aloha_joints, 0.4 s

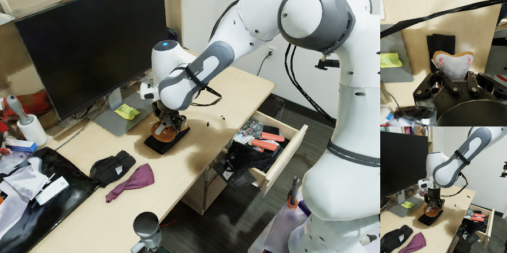R joints -34 30 33 -118 -25 143 -78, 590 -14 84, 1 1 -100, -100 -8 -1, 60. Camera 44 445 830, 48 -50 -72, -72 -69 0
[-0.594, 0.526, 0.570, -2.067, -0.434, 2.497, -1.370, 0.68]

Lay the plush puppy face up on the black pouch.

[-0.559, 0.709, 0.521, -1.901, -0.536, 2.482, -1.466, 0.22]
